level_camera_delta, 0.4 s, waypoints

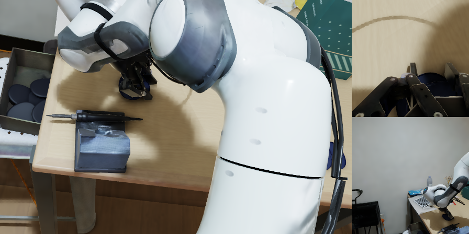R 165 853 625, 65 75 -11, -21 4 -98, 43. Camera 867, 22 82 53, 96 -26 0

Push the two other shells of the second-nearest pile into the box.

R442524513495494503499
